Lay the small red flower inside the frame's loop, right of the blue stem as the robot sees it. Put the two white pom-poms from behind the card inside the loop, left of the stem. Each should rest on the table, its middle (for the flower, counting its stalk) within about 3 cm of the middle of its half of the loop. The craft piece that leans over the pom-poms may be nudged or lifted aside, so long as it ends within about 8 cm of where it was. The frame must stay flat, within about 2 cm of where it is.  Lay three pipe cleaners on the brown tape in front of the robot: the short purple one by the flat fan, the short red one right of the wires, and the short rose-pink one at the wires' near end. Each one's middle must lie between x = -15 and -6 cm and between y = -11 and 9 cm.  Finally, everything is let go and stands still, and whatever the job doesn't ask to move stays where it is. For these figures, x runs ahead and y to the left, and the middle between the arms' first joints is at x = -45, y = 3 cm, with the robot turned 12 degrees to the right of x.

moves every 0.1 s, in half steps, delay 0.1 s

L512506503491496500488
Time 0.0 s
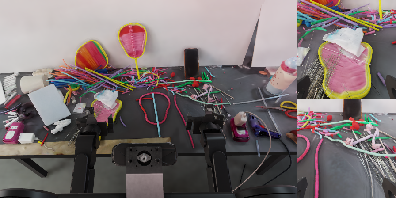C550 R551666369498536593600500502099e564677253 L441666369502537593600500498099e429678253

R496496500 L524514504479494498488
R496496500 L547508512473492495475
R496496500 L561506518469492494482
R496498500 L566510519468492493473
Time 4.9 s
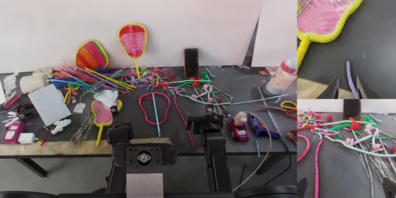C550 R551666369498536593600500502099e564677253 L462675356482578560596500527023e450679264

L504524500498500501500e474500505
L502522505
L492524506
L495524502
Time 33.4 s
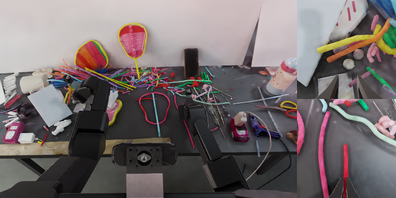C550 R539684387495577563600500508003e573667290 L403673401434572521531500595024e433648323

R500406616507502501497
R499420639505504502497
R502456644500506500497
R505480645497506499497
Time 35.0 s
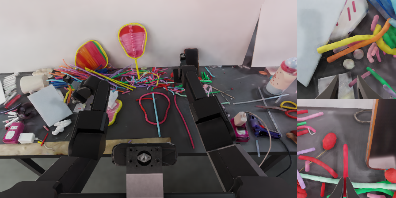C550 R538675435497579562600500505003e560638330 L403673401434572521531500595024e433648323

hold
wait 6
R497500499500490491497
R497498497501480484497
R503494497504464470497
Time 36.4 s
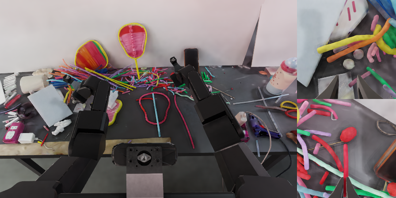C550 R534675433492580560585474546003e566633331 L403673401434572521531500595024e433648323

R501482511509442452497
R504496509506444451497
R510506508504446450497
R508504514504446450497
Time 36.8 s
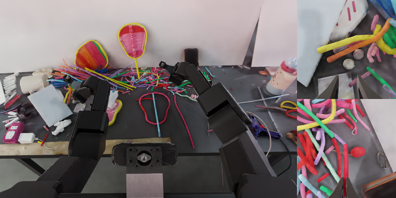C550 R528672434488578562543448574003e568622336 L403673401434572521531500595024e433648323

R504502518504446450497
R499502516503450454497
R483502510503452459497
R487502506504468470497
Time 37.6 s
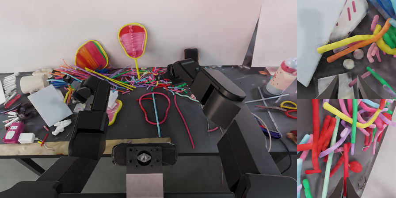C550 R526674436489580559477440577003e559606343 L403673401434572521531500595024e433648323

R501492506
R501492506
R501492506
R500492504
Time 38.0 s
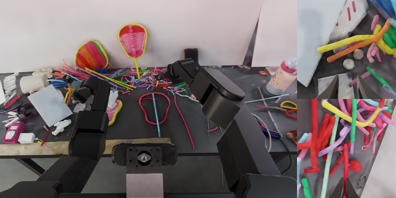C550 R527674437490580559477440577003e558606344 L403673401434572521531500595024e433648323

hold
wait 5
R500504500
R502510499500498500497
R503514497
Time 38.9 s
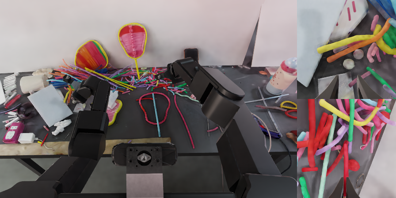C550 R527673437490580559476440577003e558606344 L403673401434572521531500595024e433648323

R505516496
R504520494500498500497
R504522494
R505522496498498501497
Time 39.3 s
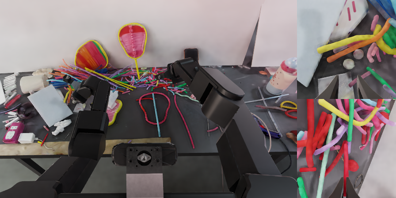C550 R527673438489579560475439575003e557605344 L403673401434572521531500595024e433648323

R506524495
R506526493
R501524493498498501497
R499522492
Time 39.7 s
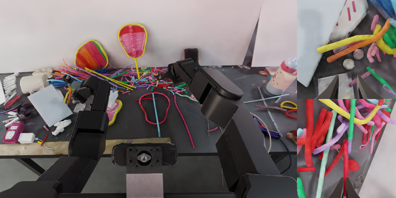C550 R527674438488579561474439575003e557605344 L403673401434572521531500595024e433648323

R500522491
R499522489
R499520489
R499520489
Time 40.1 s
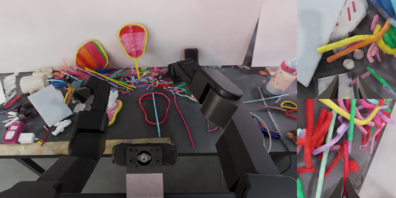C550 R527674438488579561474439575003e556606344 L403673401434572521531500595024e433648323

R500518491
R502512495
R502504499
hold
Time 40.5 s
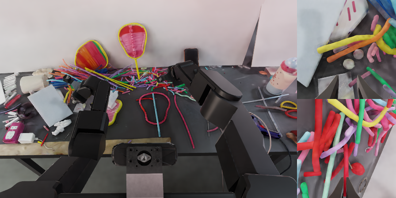C550 R527677437488579560474440575003e556607344 L403673401434572521531500595024e433648323

hold
R501500497
R503502497
R504504494
R510502493498498501497
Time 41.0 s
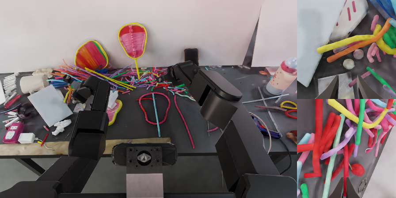C550 R527677437488579560474440575003e556607344 L403673401434572521531500595024e433648323

R515502495
R515500495
R513500494
R510500493500498500497
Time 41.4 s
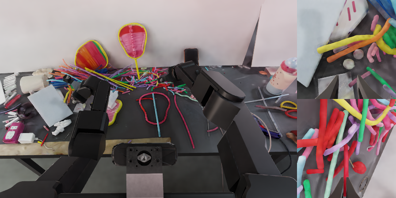C550 R528677436488579560473440575003e559607343 L403673401434572521531500595024e433648323

R510500493
R511500495499498503497
R511502495
R513502494500498500497
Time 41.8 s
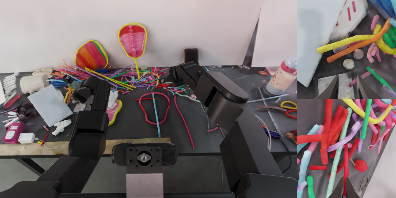C550 R530677436487579559472439574003e561608343 L403673401434572521531500595024e433648323

R508502494
R507502497
R505502498
R505502498
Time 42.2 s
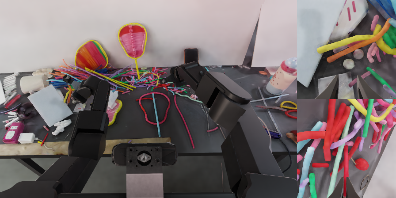C550 R530677435486579560471439574003e563608342 L403673401434572521531500595024e433648323

R505502498
R504502498
R506502499
hold
hold
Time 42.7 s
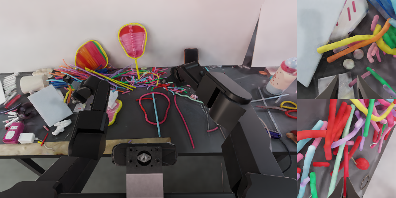C550 R531677435486579560471439574003e563608342 L403673401434572521531500595024e433648323

hold
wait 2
R500490500
R500478500
R500468504501502502497
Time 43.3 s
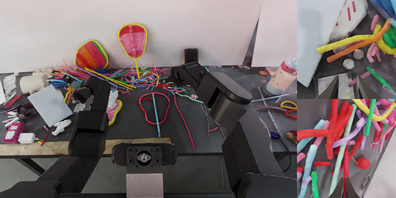C550 R531677434486580559471440575003e564608342 L403673401434572521531500595024e433648323

R503460512502504504497
R506466513501524517497
R505464515501542530497
R502472514499554540497
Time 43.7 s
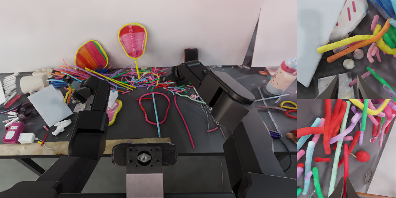C550 R532674435489580559483440578003e566609341 L403673401434572521531500595024e433648323

R501492506497562546497
R498502505496562548497
R494500505496560548497
R491492509496562548497
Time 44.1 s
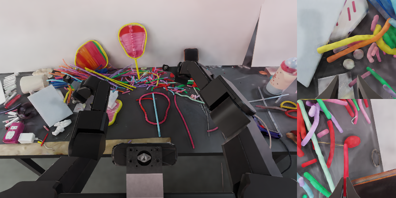C550 R537673436494579561537445575003e569617338 L403673401434572521531500595024e433648323

R478492510496560550497
R469498510499558551497
R474502510499558551497
R480508509499558551497
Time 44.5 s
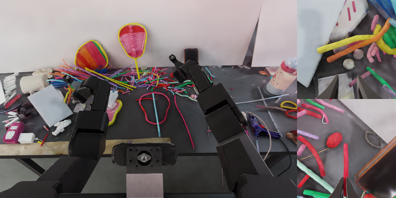C550 R538673438497578562582466547003e566626335 L403673401434572521531500595024e433648323

R481510511496560550497
R479512507495548542497
R479516503495536533497
R487516506498520519497
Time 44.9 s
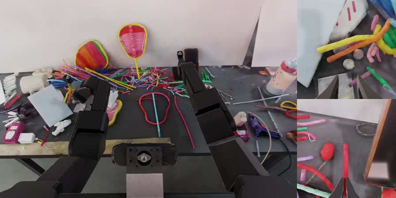C550 R538674440498577563599494511003e559630335 L403673401434572521531500595024e433648323

R485520507499504507497
R486524502
R481510506
R474494510
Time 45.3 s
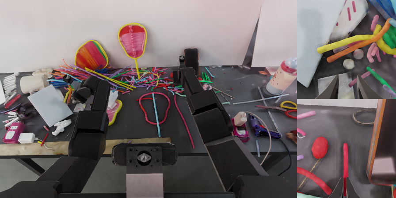C550 R538681440499578563600498505003e557630335 L403673401434572521531500595024e433648323

R472494506
R469490505
R470484507
R468484508
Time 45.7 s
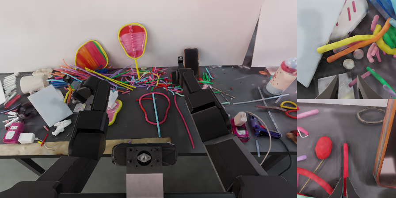C550 R536683440498578562600498505003e555629336 L403673401434572521531500595024e433648323

R469484510
R469482510
R469480510
R469480510
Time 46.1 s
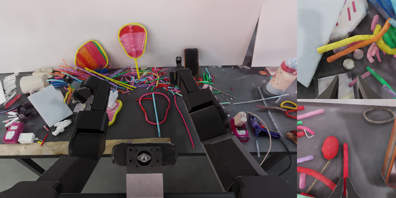C550 R534683440498578562600499505003e554629336 L403673401434572521531500595024e433648323

R469480510
R474482510
R477482508
R484482507
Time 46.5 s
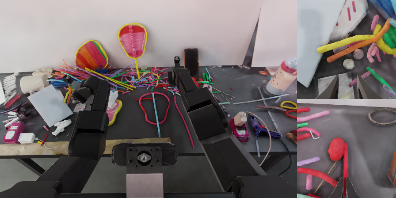C550 R532683440498578562600499505003e552628337 L403673401434572521531500595024e433648323

R484482507
R484482507
R484482507
R484482507
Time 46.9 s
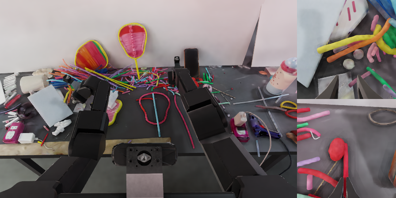C550 R532682440497578562600499505003e552628337 L403673401434572521531500595024e433648323

R488486508
R497494503
R504504498
R503506497
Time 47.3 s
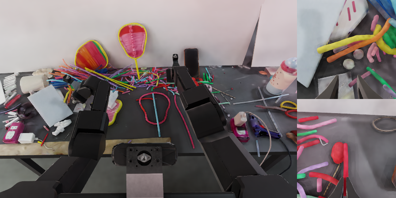C550 R529680441496578563600500506003e551626338 L403673401434572521531500595024e433648323

R503506497
R504504498
R504502500
hold
R504504498
R502504499
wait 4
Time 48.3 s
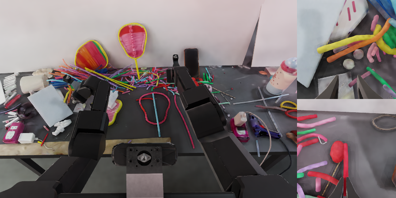C550 R530680441497578563600500505003e551626338 L403673401434572521531500595024e433648323

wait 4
R497498499
R495500498
R490496502
R489496501
R484496499
R480496500
R480496500
